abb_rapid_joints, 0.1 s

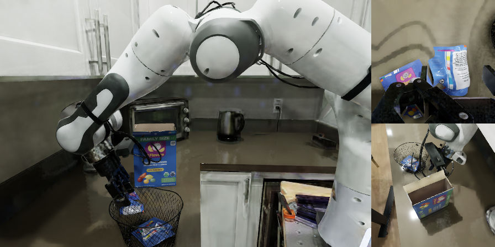R joints 23 59 -26 -77 13 107 -30, 613 2 42, -43 -20 -88, -46 89 2, 74. Camera 204 519 447, 36 -90 -23, -93 -37 0
MoveAbsJ [22.8,59.0,-25.7,-77.0,12.7,106.6,-29.7], vmax, fine, tool0;
g_MoveTo 73.7;

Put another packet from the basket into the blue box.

MoveAbsJ [24.7,58.0,-26.1,-83.6,11.4,112.8,-31.9], vmax, fine, tool0;
g_MoveTo 73.4;
